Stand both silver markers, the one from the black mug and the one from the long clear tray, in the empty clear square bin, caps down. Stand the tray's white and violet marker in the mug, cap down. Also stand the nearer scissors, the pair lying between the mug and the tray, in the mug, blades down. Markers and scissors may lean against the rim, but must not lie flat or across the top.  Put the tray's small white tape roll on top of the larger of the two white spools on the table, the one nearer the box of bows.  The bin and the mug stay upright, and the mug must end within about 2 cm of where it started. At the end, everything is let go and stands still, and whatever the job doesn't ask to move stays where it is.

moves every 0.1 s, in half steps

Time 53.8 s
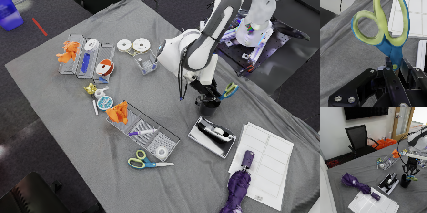C563 R564708368573564477468503405021e585581434

R493516493494498501490
R495516493494498501490
R495516495
R494514497
R496510497
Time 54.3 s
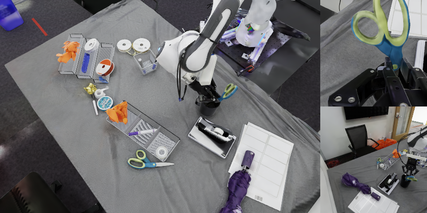C563 R564710367574563476468500405021e585582433

R496506497
hold
hold
hold
hold
R500502500502500500514
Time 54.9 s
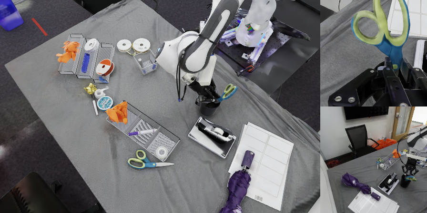C563 R564710367574563476469500405021e584583433

R500502500502500500512
R500502500502500500512
R500500500502500500505
hold
hold
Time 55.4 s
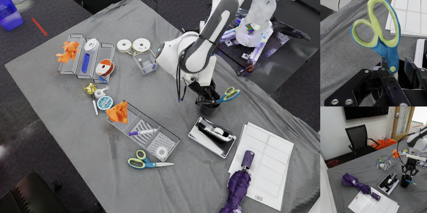C563 R563710366573564476468500405033e584583433

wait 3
R502498502
R502498502
R502498502
R502498502
R502498502
R502498502
R478478511
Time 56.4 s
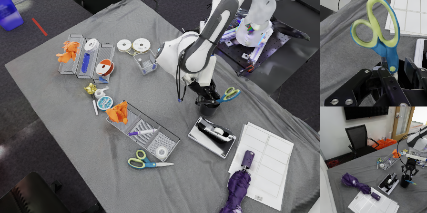C563 R563710366573564476468500405032e584583433

R455458518
R427452516499496506500
R410452512498494512500
R402458505500492516500
R433470503501494510500
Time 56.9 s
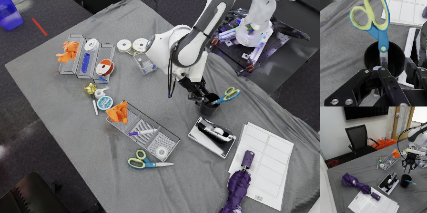C563 R549704367568569477470498405032e583583434

R439490492502492514500
R436510481503488521500
R427524474502486527500
R414534466504486533500
R409538459503484537500
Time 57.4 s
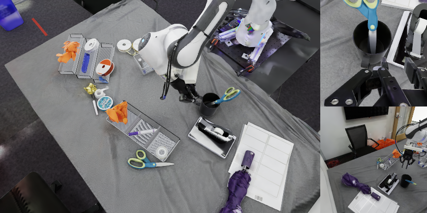C563 R539703364560577481476495403032e582585433

R409538459503484537500
R407536459503484537500
R402534461503484537500
R404534465503484537500
R402534465503484537500
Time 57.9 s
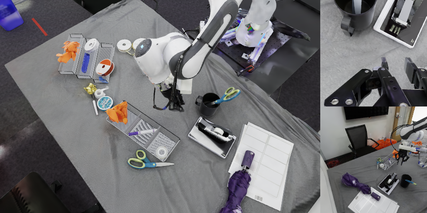C563 R522708355541590486486491401032e581591427

R400534462503482537500
R402532463503482537500
R400534462503482537500
R400536462503480539500
R404536463503480537500
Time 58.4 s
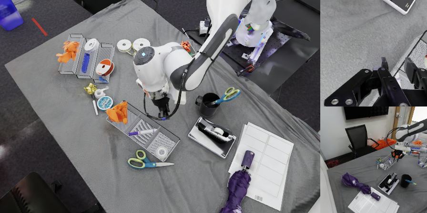C563 R506712348521597489495490401032e579598421

R404538463505480539500
R406538465505480539500
R412538468505480537500
R432532479504482527500
R446534485503484523500
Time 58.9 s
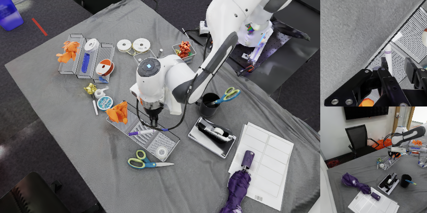C563 R493716341502600491504491400032e579606416

R455536492503484521500
R458536494503486521500
R466534497504486519500
R470532498504486517500
R474528500504488515500
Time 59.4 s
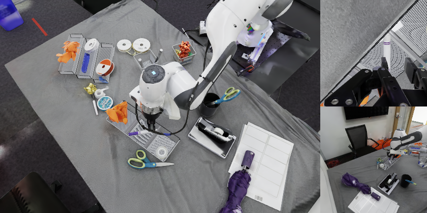C563 R488721339493599491509492401032e579610414

R473524502504488515500
R473522502504488515500
R475522503504488513500
R479520505505490511500
R483516506505490509500
